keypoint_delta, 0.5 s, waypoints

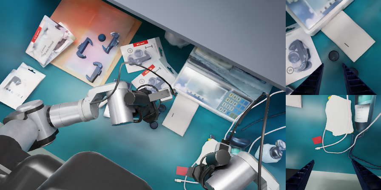R 207 954 -38, 0 100 0, 94 0 -35, 89. L 54 1040 222, 48 86 15, 30 0 -95, 45. Camera 1092, 0 97 25, 100 0 0

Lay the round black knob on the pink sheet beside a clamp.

R500500500495500501504500498 L515531512495500477512500490
